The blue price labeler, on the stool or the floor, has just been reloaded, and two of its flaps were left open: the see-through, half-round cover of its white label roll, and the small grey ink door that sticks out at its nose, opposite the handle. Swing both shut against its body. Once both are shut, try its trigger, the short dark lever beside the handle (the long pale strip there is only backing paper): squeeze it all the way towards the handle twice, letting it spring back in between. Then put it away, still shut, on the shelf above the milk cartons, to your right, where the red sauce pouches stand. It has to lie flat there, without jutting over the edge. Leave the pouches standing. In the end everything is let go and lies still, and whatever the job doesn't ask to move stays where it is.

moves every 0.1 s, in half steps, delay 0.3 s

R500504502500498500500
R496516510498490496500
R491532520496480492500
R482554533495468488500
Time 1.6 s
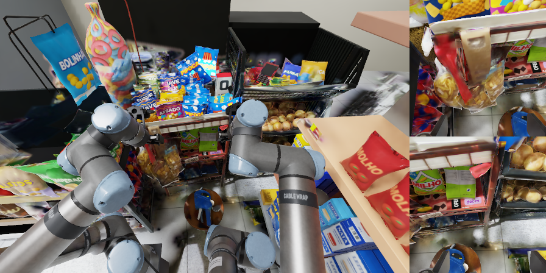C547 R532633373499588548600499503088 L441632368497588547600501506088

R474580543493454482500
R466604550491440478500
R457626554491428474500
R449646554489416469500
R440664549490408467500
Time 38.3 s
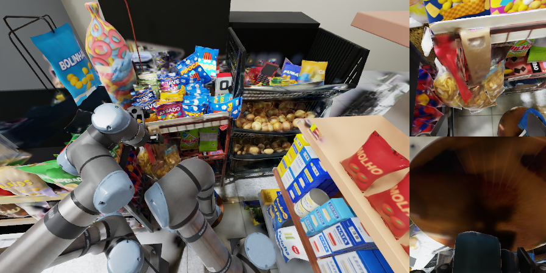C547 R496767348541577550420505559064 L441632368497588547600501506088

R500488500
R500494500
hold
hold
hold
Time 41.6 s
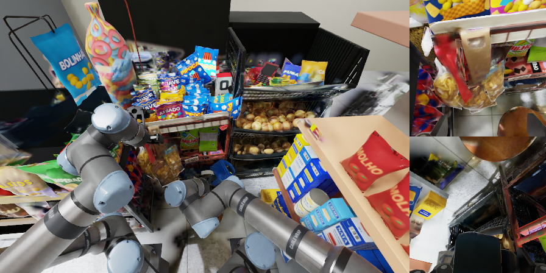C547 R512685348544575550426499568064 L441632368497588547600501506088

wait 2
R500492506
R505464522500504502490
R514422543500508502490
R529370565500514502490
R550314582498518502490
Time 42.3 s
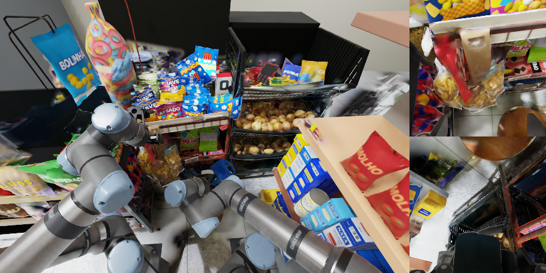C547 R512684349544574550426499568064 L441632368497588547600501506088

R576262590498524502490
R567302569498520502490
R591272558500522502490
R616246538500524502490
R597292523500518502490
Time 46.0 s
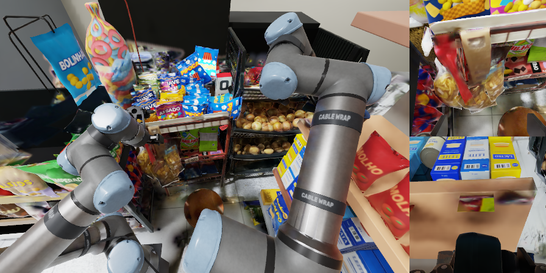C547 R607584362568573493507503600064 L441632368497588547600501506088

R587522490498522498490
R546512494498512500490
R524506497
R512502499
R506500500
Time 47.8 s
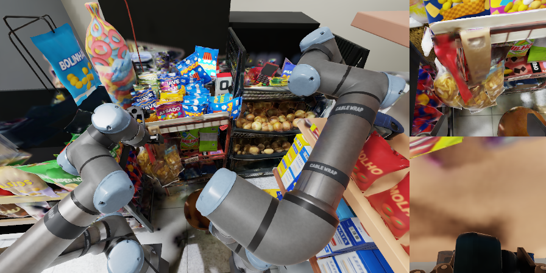C547 R631593361565572477528506596064 L441632368497588547600501506088

R498526500
R498522500
R498520500
R498520500
R498518500
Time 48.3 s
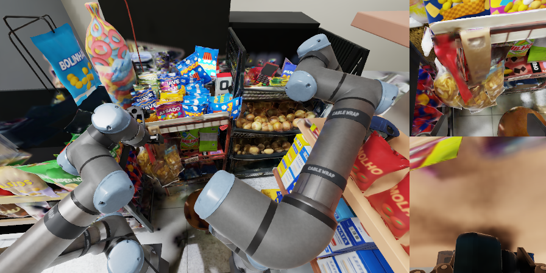C547 R631597361565572477528506596064 L441632368497588547600501506088

R498518500
R498518500
R500514500
R500514500
R500512500
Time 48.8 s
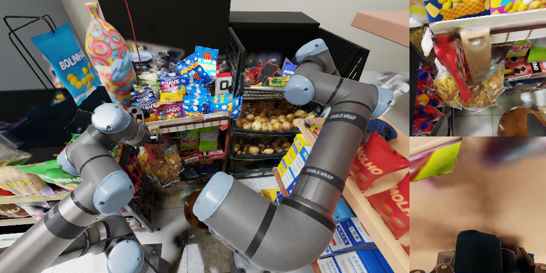C547 R631600361565572477528506596064 L441632368497588547600501506088

R498512500
R498510498
R498510498
R498510498
R500510500
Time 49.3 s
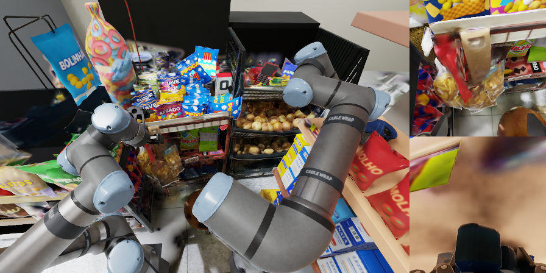C547 R631602362566572477528506596064 L441632368497588547600501506088

R500510500
R500510500
R500510500
R498508500
R498508500
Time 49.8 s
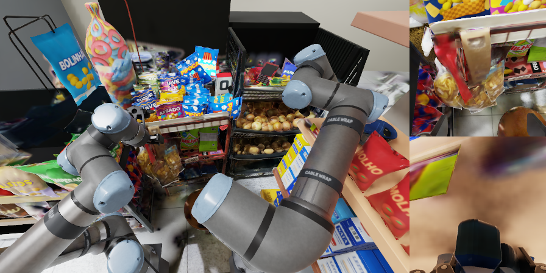C547 R631603361566572477528506596064 L441632368497588547600501506088

R498508500
R498508500
R498506500
R500504500
R500502500
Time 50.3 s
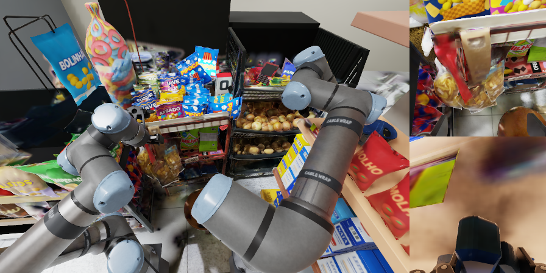C547 R631604361565572477528506596064 L441632368497588547600501506088

R500502500
hold
hold
R498502500502500500524
R498500500500500500524
R500500500500500500524
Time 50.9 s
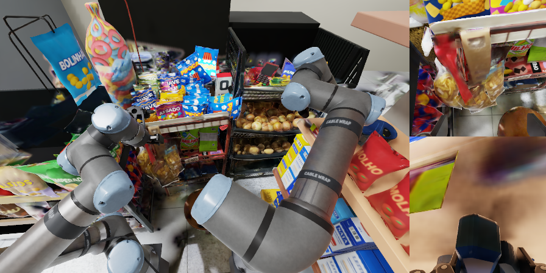C547 R631605362566572477528506596064 L441632368497588547600501506088

R500500498500500500524
R500500498500500500522
hold
hold
hold
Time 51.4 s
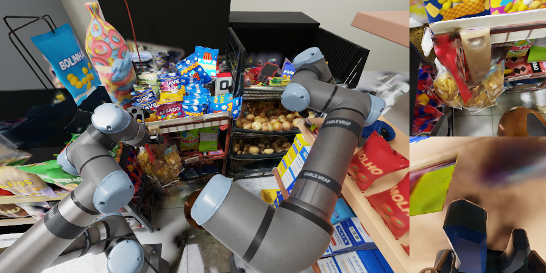C547 R631605362566572477528505596086 L441632368497588547600501506088

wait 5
R492492504
R486484507
R478476509
R473470511
R471468513
R469466513
R467466512
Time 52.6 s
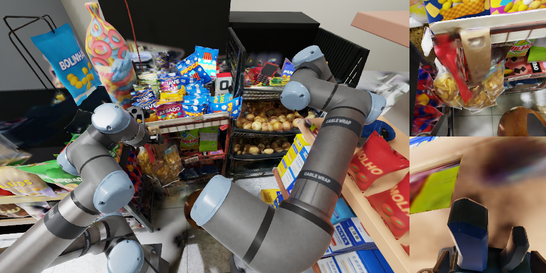C547 R629603362566572477528505596088 L441632368497588547600501506088

R467466512
R467466512
R469466513
R469464511
R471464511
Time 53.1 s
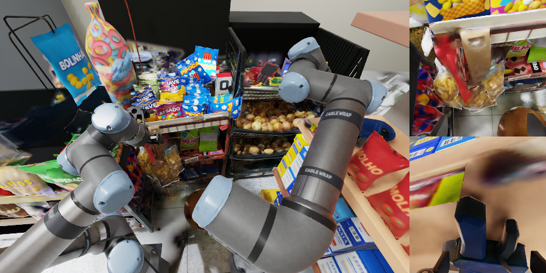C547 R625598363566572477528505596088 L441632368497588547600501506088

R474460509
R478460509
R482458507
R484456507
R488454505
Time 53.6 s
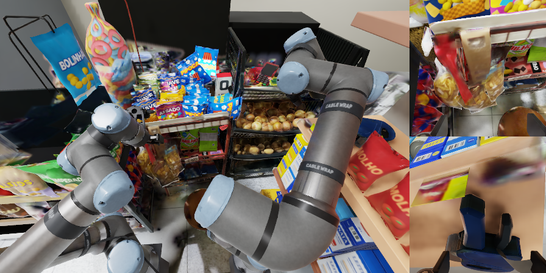C547 R621593365566572477528505596088 L441632368497588547600501506088

R490454506
R492464504
R496476504
R498486502
R498494502
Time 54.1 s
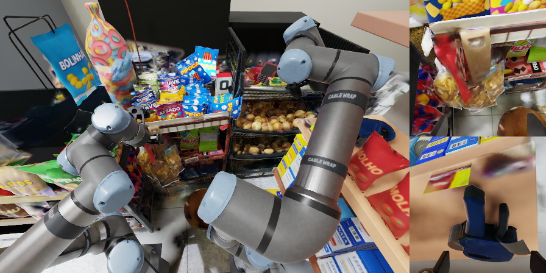C547 R619586366566572477528505596088 L441632368497588547600501506088

hold
hold
hold
hold
hold
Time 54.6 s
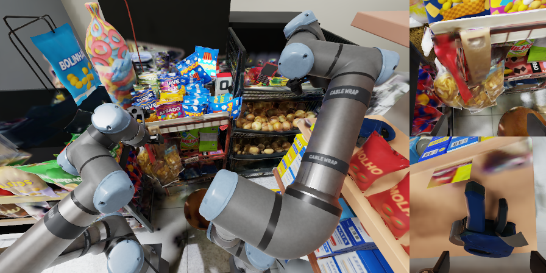C547 R618584366566572477528505596088 L441632368497588547600501506088

hold
hold
hold
hold
hold
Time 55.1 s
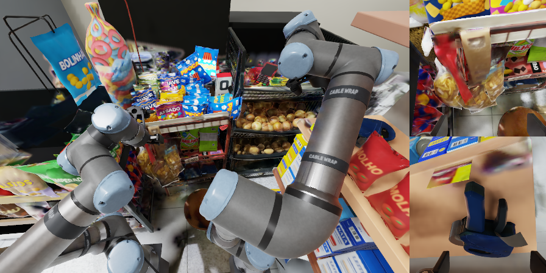C547 R618584366566572477528505596088 L441632368497588547600501506088

hold
hold
hold
hold
hold
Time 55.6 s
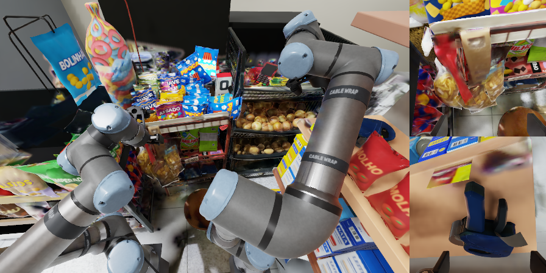C547 R618584366566572477528505596088 L441632368497588547600501506088

hold
hold
hold
hold
hold
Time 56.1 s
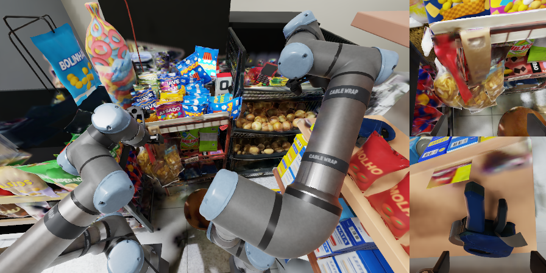C547 R618584366566572477528505596088 L441632368497588547600501506088

done
